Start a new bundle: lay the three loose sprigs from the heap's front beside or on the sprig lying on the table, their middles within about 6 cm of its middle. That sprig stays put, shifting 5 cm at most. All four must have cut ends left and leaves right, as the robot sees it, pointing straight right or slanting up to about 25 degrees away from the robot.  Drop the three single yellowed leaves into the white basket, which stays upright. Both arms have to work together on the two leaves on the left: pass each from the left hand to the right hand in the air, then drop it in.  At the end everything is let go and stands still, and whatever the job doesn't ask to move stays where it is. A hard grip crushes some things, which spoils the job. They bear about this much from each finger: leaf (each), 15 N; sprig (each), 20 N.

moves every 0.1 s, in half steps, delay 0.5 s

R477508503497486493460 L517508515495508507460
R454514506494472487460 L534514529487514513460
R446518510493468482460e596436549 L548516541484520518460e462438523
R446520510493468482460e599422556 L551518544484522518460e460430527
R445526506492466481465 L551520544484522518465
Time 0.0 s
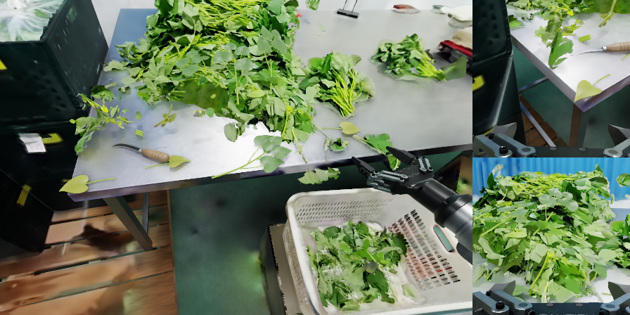C551 R583596340465524590593501536102e615603186 L367599292534558574591501458101e398574171

R445526506492466481478 L550520542484522518478
R445520508492466481492 L551518541484522518492
R445518508493466482500e571404597 L552520543482522519500e463450559
R446518510493466482500e566386604 L551520544482520519500e463448566
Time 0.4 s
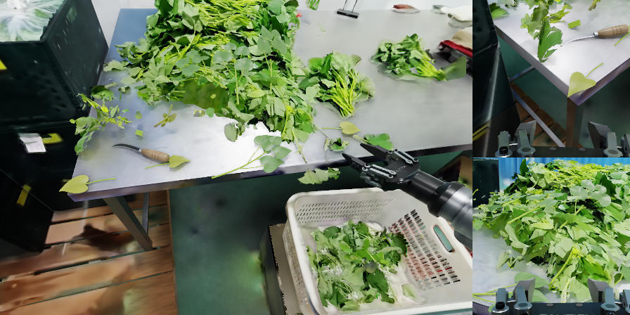C551 R573598342451531582585494553054e627596194 L374602298535568565586505449054e393567174

R448526509492466481500 L551518544485522520500
R448522509492466481500 L550518542485522520500
R451522509494466479500 L551518541484522518500
R458524511494468477500 L552518543483522517500
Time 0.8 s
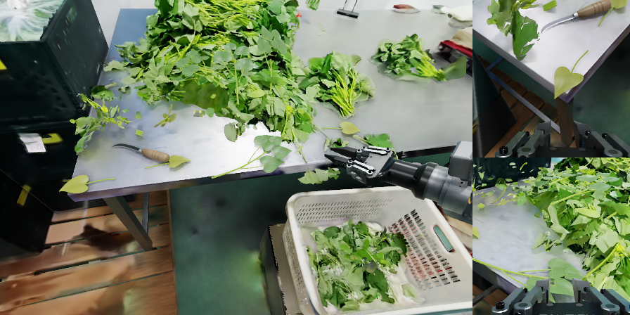C551 R561603342437542565567487573026e642581210 L383606306534579550576509436026e385559184

R456534510490466475500 L550520542483520517500
R449532507491466479500 L545522543484520518500
R448528509492466481500 L544526539484520518500
R446524510492466481500 L544530539484520518500
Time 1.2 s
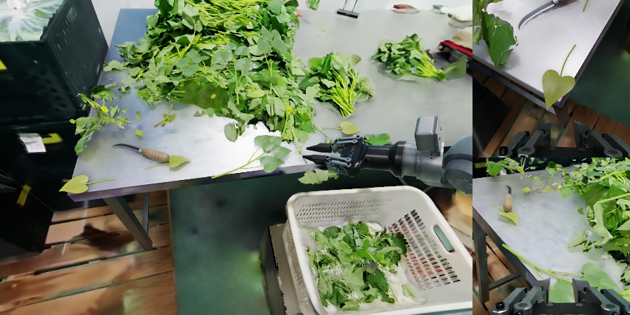C551 R548606343428552546545484588026e651550235 L393610315528589536564510424026e379551200

R448520512495468481500 L541534539484520518500
R448520512493468482500 L539538535481520518500
R446522510493466482500 L535542531481520518500
R447524514495466481500 L526540525489514512500
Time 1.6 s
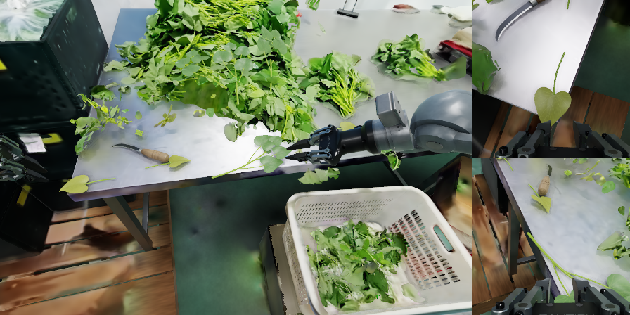C551 R538611345429566525519484597026e639514263 L403615324520596521551508414026e376546220

R449526513493466482500 L518538516493506508500e516478549
R450528515493468482500 L506522508e510474525
R453530515495470484500 L500506500
R470518511497480490500
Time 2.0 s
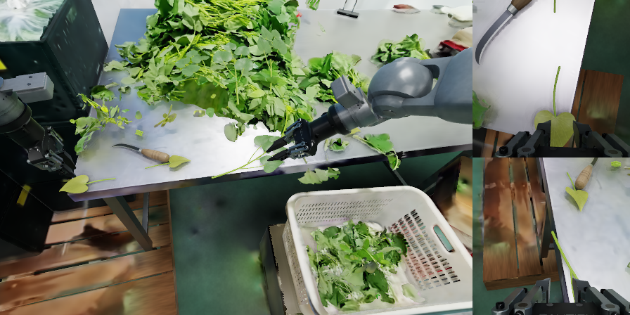C551 R527615345435576504492489599026e622506283 L411621332508599507536503407026e378542241

R478518510499490496500
R478520508499492496500 Le503480503
R474522500499492496500 Le505474503
R478516502499494496500
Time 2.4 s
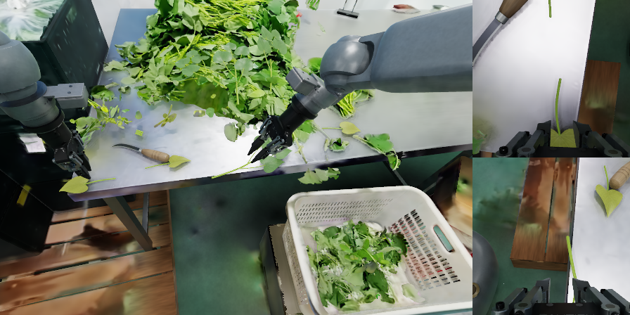C551 R517621346447583485467496594026e603506297 L415627335504600502532501405026e381539251

R488510502
R490510503
R491510502
R490510500 Le507472505
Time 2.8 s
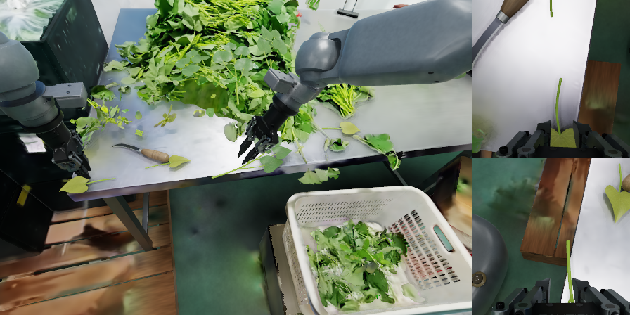C551 R512624347452585479459499591026e594509303 L415627335504600502532501405026e381537251

R491510502e502514506 Le507468505
R490510500e502514506
R490510500
R493508503
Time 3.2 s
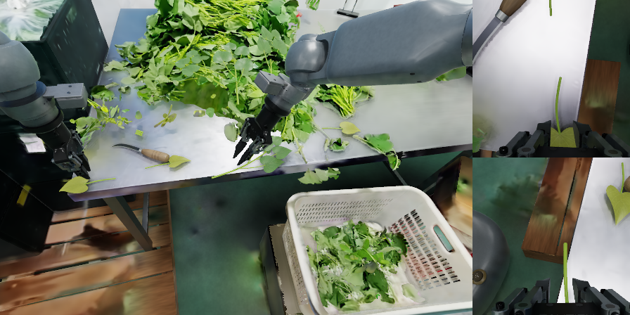C551 R509627348455586478456500590026e590510306 L415627334503600502532500405026e381536251

R496504501
Le505480503
Le505482503
hold
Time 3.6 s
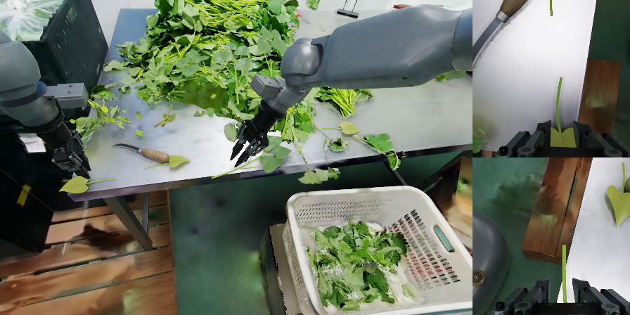C551 R507629348455586478456501590026e589512307 L415627335503600502532501405026e382533252

hold
hold
L501504502
L501508502
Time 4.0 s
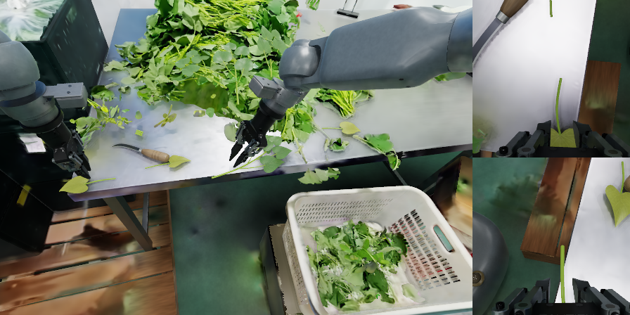C551 R507629348455586478456501590026e589513307 L415627335504600502532501405026e382531252

L501512502
L500514500
L500512500499502498500e506482508
L502512499e508480507
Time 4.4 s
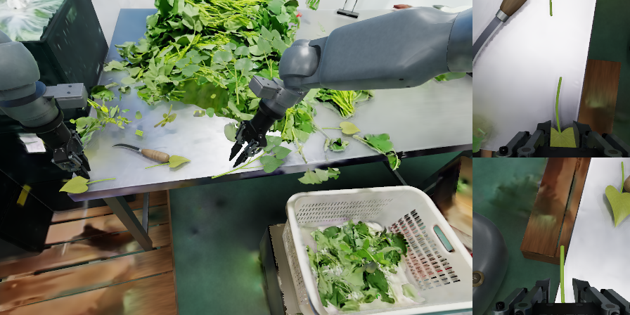C551 R506629348455586478457500590026e589513307 L415627335503600502532501405026e382531252

L497510500
L500512500
L501512502
L502512499
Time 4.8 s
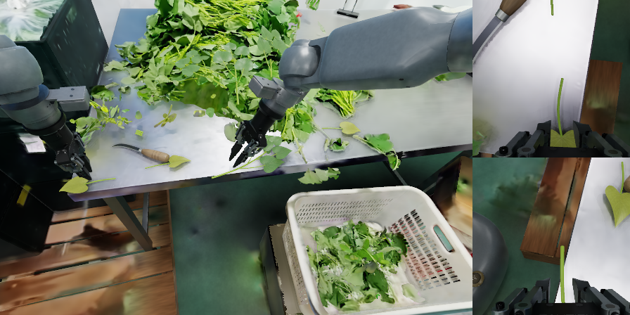C551 R506629348455586478457500590026e589513307 L415630335504600502531500405026e383531253

L500510500e505486506
L500512500e508482507
L497510500
L499512498
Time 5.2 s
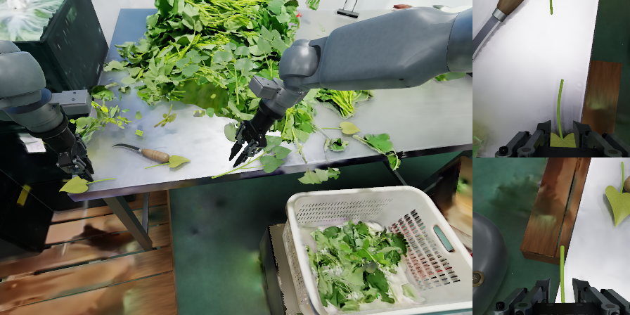C551 R506629348455586478457500590026e589513307 L415632335504600502531500405026e384529254

L500512500
L502512499
L500510500e506486508
L500510500e509482508
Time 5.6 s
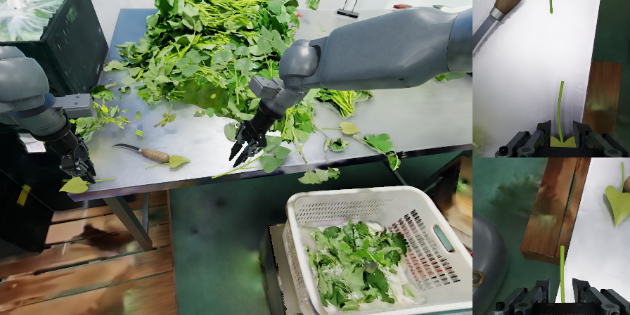C551 R506629348455586478457500590026e589513307 L415634335504600502531500405026e384528255

L497510500
L499512498
L500500500
L500500500
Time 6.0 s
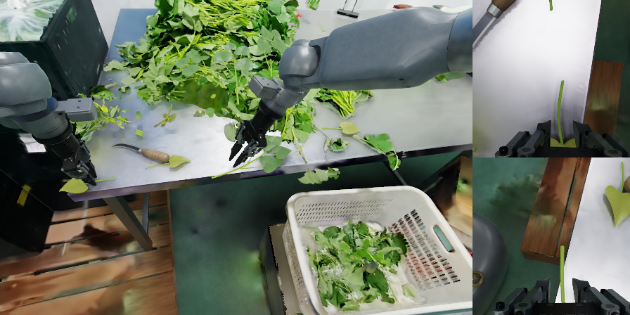C551 R506629348455586478457500590026e589513307 L415636335504600502531500405026e385528256

hold
hold
L500502497500500500480
L500504497500500500480
